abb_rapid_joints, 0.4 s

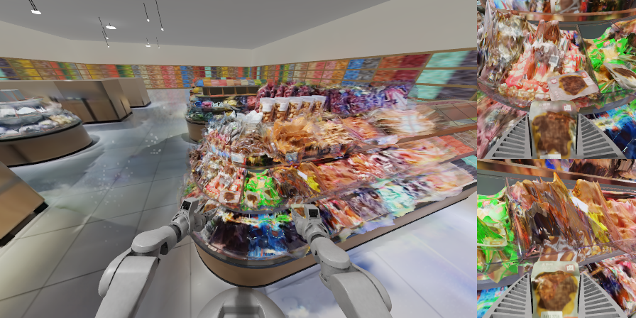R joints -88 -5 -2 -140 1 -43 -15, 473 -295 965, 84 -21 -50, -14 -98 17, 66. L joints 83 4 -3 -142 9 49 -27, 481 166 979, 79 -28 -54, -33 -94 0, 64. Base. Camera 53 25 1551, 84 -1 -55, 0 -100 1
T_ROB_R: MoveAbsJ [-88.2,-5.1,-2.1,-140.0,0.6,-43.3,-15.1], vmax, fine, tool0;
T_ROB_R: g_MoveTo 66.1;
T_ROB_L: MoveAbsJ [83.2,4.1,-3.1,-142.3,9.2,49.3,-26.6], vmax, fine, tool0;
T_ROB_L: g_MoveTo 64.4;
Set_base [0.0,0.0,0.0];

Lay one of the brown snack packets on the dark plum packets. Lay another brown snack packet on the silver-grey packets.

T_ROB_R: MoveAbsJ [-88.4,-5.3,-1.1,-136.3,0.8,-39.4,-14.8], vmax, fine, tool0;
T_ROB_R: g_MoveTo 64.8;
T_ROB_L: MoveAbsJ [83.1,4.3,-6.9,-140.0,7.1,47.8,-28.9], vmax, fine, tool0;
T_ROB_L: g_MoveTo 63.7;
Set_base [-0.1,0.0,0.0];
